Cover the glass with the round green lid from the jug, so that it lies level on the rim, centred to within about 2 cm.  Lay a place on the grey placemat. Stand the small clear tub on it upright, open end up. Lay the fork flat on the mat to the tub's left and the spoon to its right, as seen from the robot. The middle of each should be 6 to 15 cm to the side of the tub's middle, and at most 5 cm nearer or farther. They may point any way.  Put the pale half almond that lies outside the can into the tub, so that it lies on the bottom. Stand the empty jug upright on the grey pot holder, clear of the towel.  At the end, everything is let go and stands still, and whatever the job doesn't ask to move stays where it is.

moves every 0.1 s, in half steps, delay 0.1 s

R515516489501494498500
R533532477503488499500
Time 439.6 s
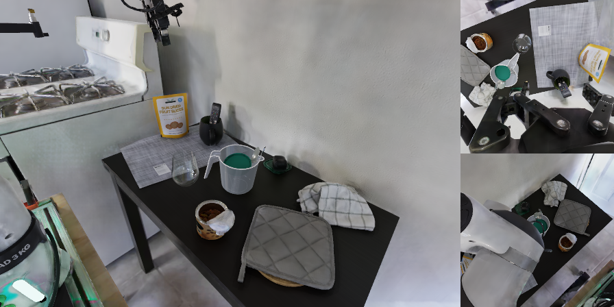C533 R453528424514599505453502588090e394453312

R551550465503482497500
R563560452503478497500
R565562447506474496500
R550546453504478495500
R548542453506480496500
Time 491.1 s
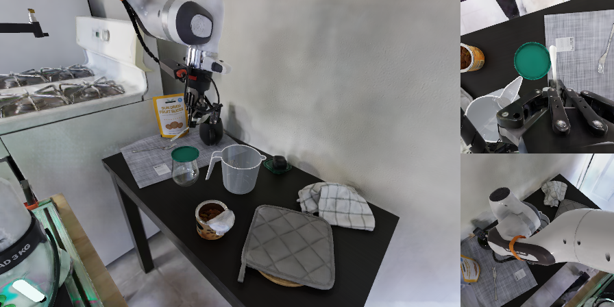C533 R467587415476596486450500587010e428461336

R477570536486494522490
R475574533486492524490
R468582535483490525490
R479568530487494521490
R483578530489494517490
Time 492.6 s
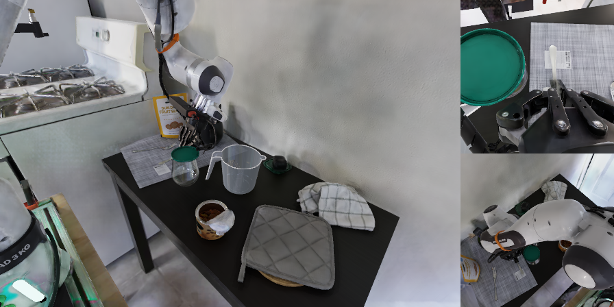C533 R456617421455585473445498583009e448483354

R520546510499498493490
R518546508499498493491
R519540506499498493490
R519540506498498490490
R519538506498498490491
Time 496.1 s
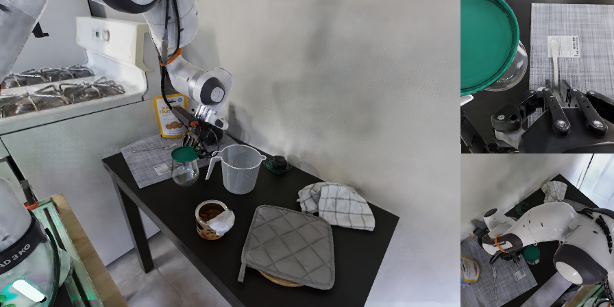C533 R458625422458586472444500583024e449487358

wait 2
R510480506
R519460512
R537428515502496501500
R550404516504494502500
R559396505514482504500
R564398492524470505500
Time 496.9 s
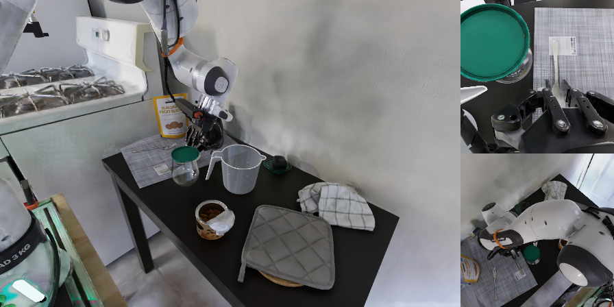C533 R465614423460588473443499582024e448483354

R565406473529460508500
R564412460531456509500
R564422451532456507500
R565426447532454507500
R563436448532456507500
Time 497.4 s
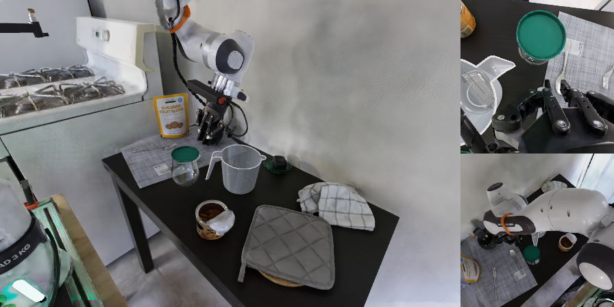C533 R479597417463591481426484565024e447475345

R561442452532458507500
R545458465526466506500
R546464467527466507500
R550466469530464506500
R539474479526470506500
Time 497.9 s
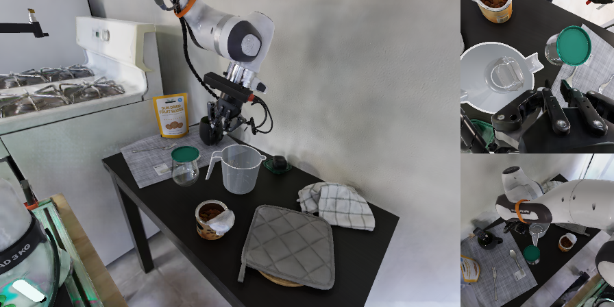C533 R491589408465593487414474544024e445470336

R547478474528472505500
R555482473530470506500
R548488479526474504500
R552496478528472505500
R549504486528472505500
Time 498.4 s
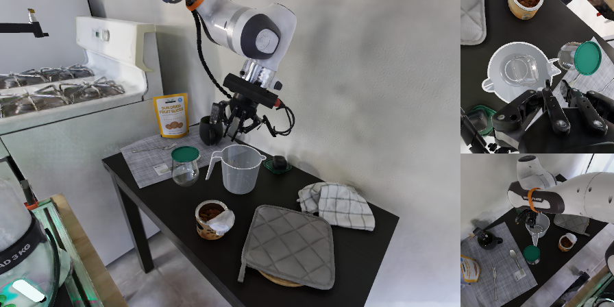C533 R502586399464593494409467524024e446468331

R547508491526472504500
R538510498523480503500
R525520508518486503500
R515528515516490504500
R509532519514490504500
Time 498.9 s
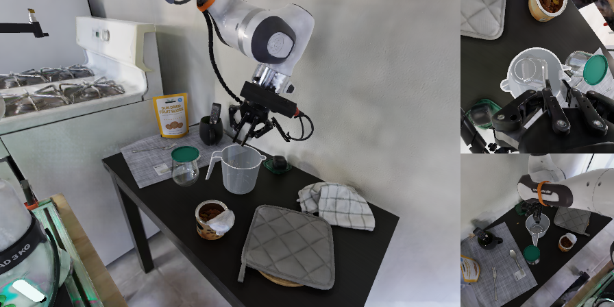C533 R507587395464593498407465513024e448469329

R508532518512492503500
R508530518512494503500
R507528516512494503500
R507528514510494502500
R507526514510494502500
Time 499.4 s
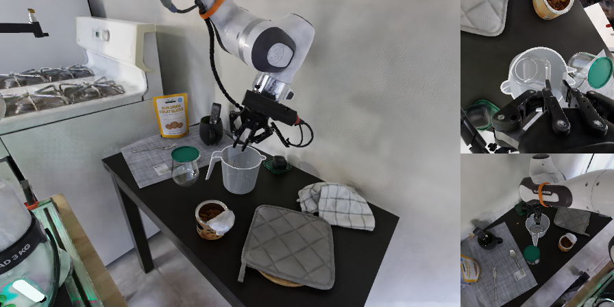C533 R507591395463593499407464510024e450470329

R508520516510496502500
R508514516510496502500
R508510516508496501500
R508508516508498501500
R508508516508498501500
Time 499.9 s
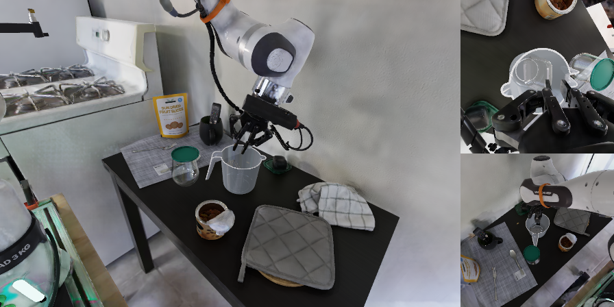C533 R507593395463593500407464508024e451471329

R507508516507498503500
R506506511
R507502509
R506498507
R504498506
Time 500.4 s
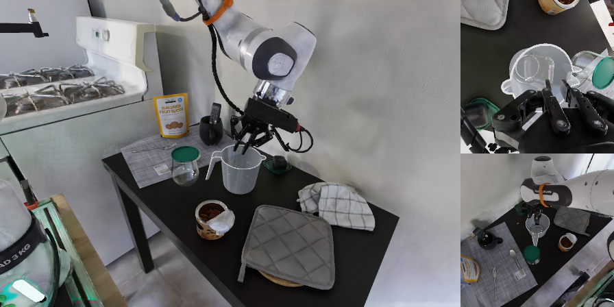C533 R508594396462593502408462506024e452472329

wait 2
R497498497
R497498497
R497498497
R497498497
R497498497
R497498497
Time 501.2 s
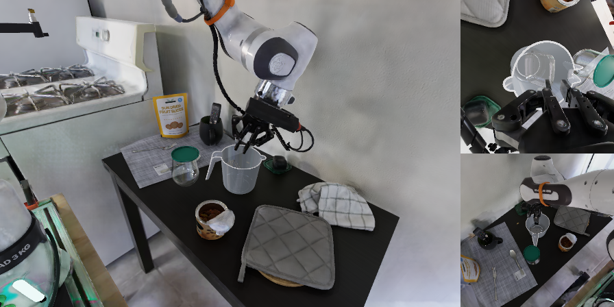C533 R508594397462593503408462506024e452472329

hold
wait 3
R492516499
R486534498
R478548500
R476560501
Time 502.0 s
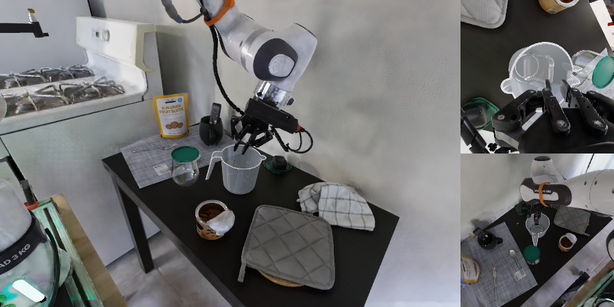C533 R506596396461592502408461506024e453473329

R479558504
R483552504
R487542505500500494500
R490534504500500494500
R492530503499500493500
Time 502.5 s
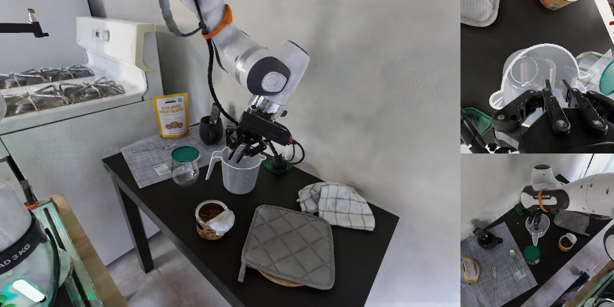C533 R503603397460592503409460506024e455474330

R493530501499500493500
R493530501499500493500
R493532501499500493500
R494532500498500495500
R496530500498500495500
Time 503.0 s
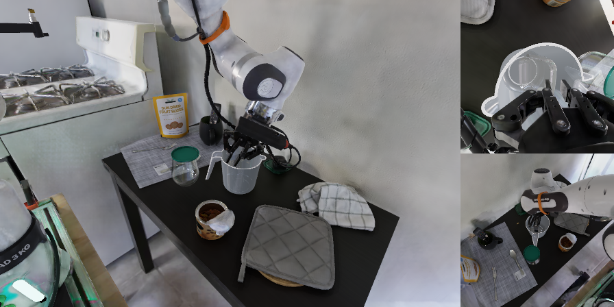C533 R501607397460592503409460506024e455475330

R498524499499502493500
R500518500499502493500
R500514500499500493500
R500512500499500493500
R500512500499500493500
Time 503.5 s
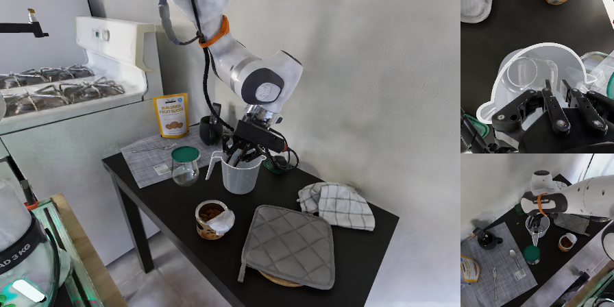C533 R501608397461592503408460506024e456475330

R499510497498500495500
R500506496497500497476
R500502496497500497476
R502498496498500499479
R502496496498500499489
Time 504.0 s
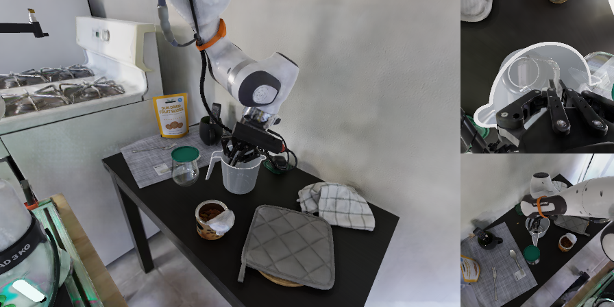C533 R501610397463593503407463506010e455475331

R501496498498500499490
R501496498498500499490
R501496498
R500496500
R498496499
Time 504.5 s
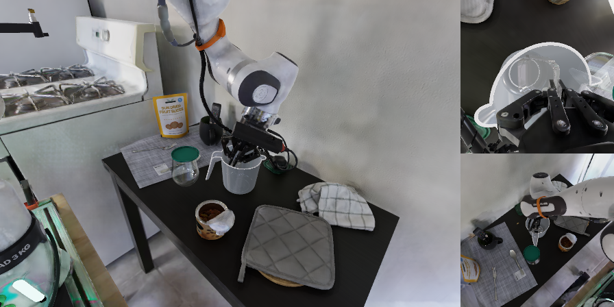C533 R501610397463593502407463507010e455475331

hold
R501476498
R505454498
R508424497
R512402498
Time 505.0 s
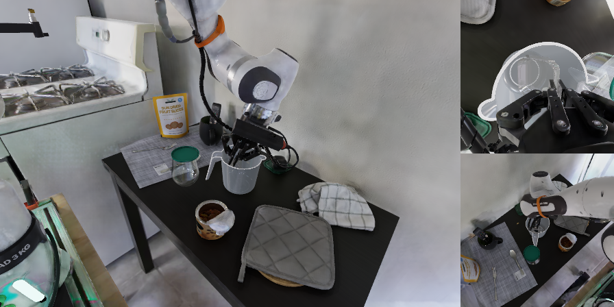C533 R502606397464593501407464506010e453473330

R511386500
R507378503503502503490
R502364505504502506490
R498352506506502507490
R498390506506502507490
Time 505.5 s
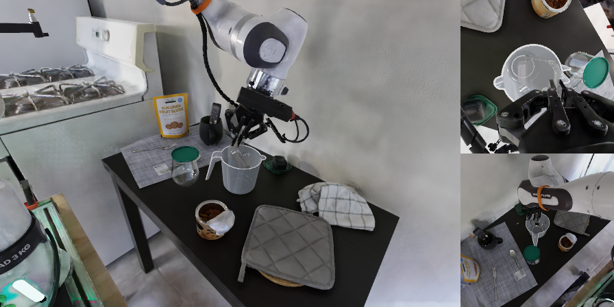C533 R504583396465594500406465507010e445467328

R497434507506502507490
R495476507506500507490
R494500508505500509490
R494506508505500509490
R496506509505500509490
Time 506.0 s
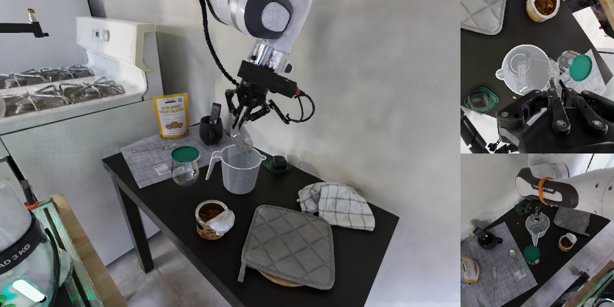C533 R504574396466594500406466507010e441464327

R499504508506500507490
R501502507505500504490
R504498506
R504496506
R503496503
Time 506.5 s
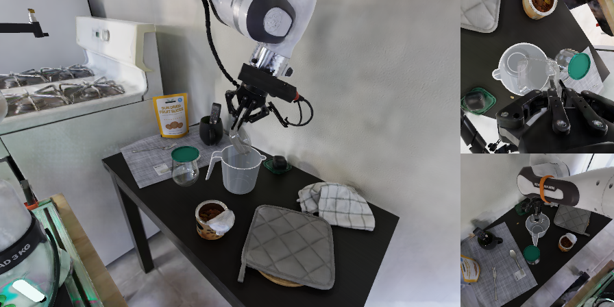C533 R504575397463593502407463507010e442464327

hold
hold
hold
hold
R476498510500494494490
R453496520502490490490
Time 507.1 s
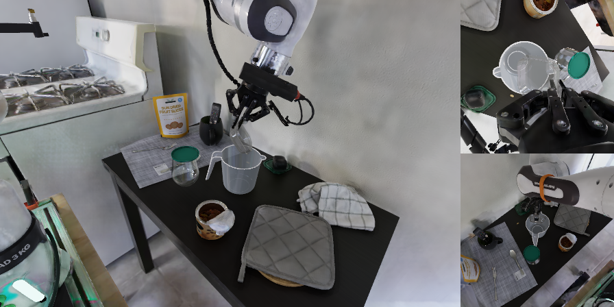C533 R504575397463593502407463506010e441464327

R429496529503484482490
R413496531504480476490
R405494530505480472490
R422494515504484474490
R424498510504484474490
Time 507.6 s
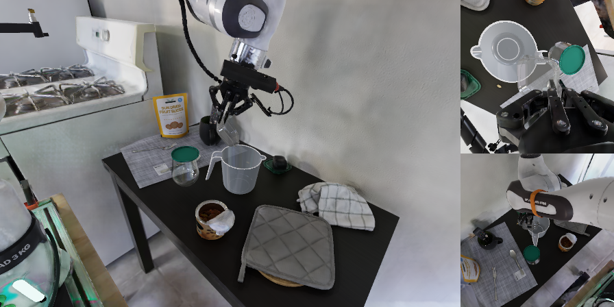C533 R490574407470595501405470494010e433461328

R424504510505484472490
R418508516505482472490
R431508510504486476490
R428510511504486474490
R429514514506486474490
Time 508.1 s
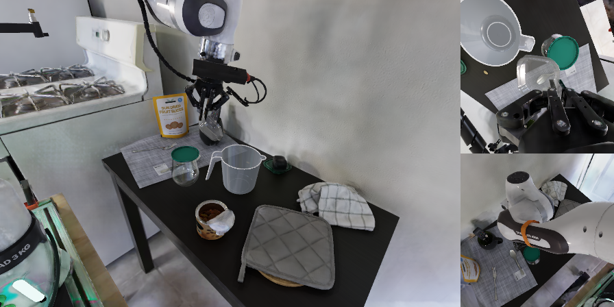C533 R476576412481598501403482482010e422457328

R423520518507484473490
R436516513505488476490
R436520513504488474490
R438524513505488472490
R432530517507486468490
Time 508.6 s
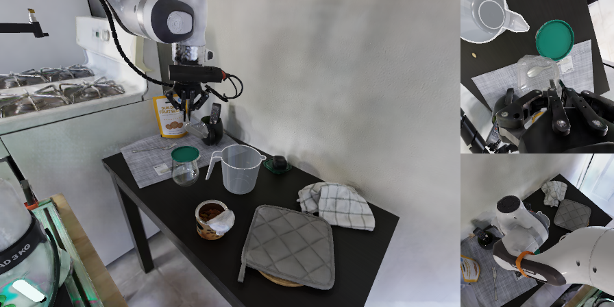C533 R463580418491600503405492470010e414455328

R443526511505488472490
R443530511505488472490
R444532514505488472490
R438538520508486471490
R447534517507488477490
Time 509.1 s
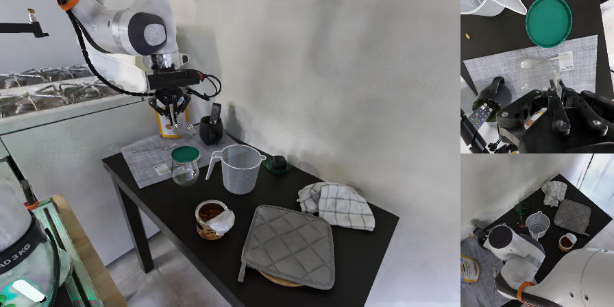C533 R451586423505600505408506460010e411455329

R444540520507488477490
R443548524509486478490
R438554529509484478490
R431566530509484482490
R431574532511486485490
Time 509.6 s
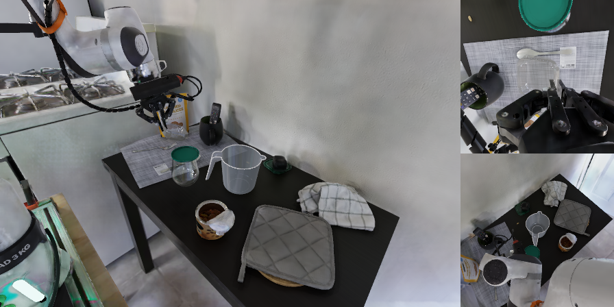C533 R440596427520598509416522450010e415457333

R444562526510490491490
R460566524508494497490
R473568523506498500490
R482568523506500502490
R482570518505502504490
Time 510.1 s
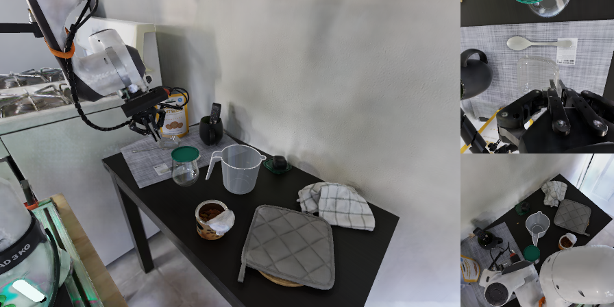C533 R436606429524596511419526447010e424461340

R481562514505502504490
R478554511
R474544506
R471536503506500500490
R472524504506498500490
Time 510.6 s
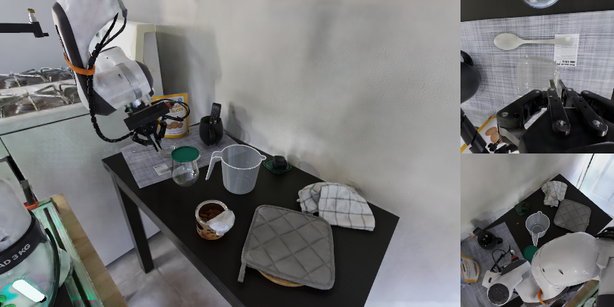C533 R435616429523597511419525448010e430466346

R475518503506498500490
R475516503506500502490
R475518498
R475518498
R473522497
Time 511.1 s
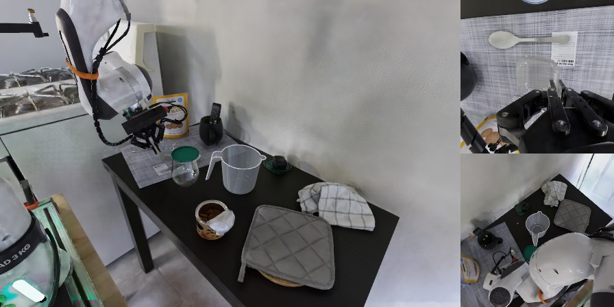C533 R433618429524596512419527448010e431468348

R474524496
R474524496
R474522496
R477516499505498504514
R478512500505498504514
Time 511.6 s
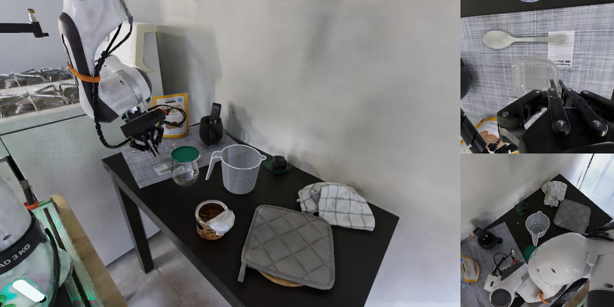C533 R432620428524596511419526448009e431469350

R480510501505498504514
R481506503505500504506
R481504503
R486502503
R489500500
